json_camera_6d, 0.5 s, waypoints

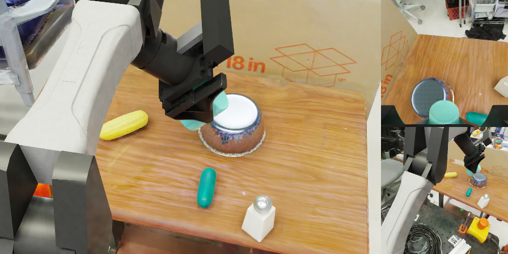R 21 -32 708, 72 34 60, 3 85 -52, 41. Camera 639, 0 -64 -77
{"arm": {"position": [0.021, -0.032, 0.708], "rotation": [0.689, -0.399, -0.606, 0.032, 0.851, -0.524], "gripper": 0.041}}

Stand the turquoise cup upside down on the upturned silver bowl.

{"arm": {"position": [0.049, -0.080, 0.732], "rotation": [0.304, -0.659, -0.688, 0.175, 0.749, -0.639], "gripper": 0.034}}
